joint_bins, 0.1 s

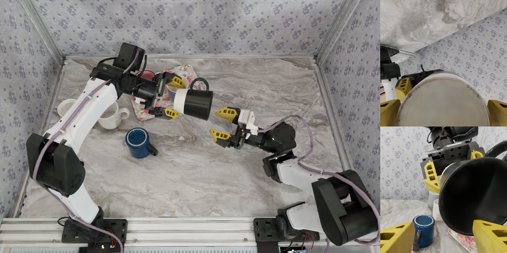R joints 19 74 20 68 -52 2, 254 -77 251, 31 94 14, 93 -33 16, 52. L joints -23 99 93 -53 53 -103, 320 31 270, 0 -86 -51, 90 -22 36, 72. Camera -162 -1 958, 50 0 -87, 0 -100 0

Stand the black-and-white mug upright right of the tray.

128 128 128 128 128 128 142 128 128 128 128 128 128 84
